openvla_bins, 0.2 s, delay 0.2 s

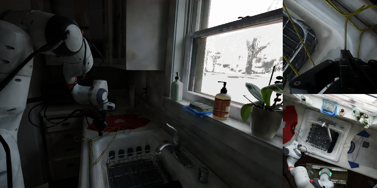R -258 253 872, -5 98 21, -83 -16 54, 4. Camera 517, 3 -98 -22

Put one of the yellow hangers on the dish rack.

146 131 117 127 118 124 0
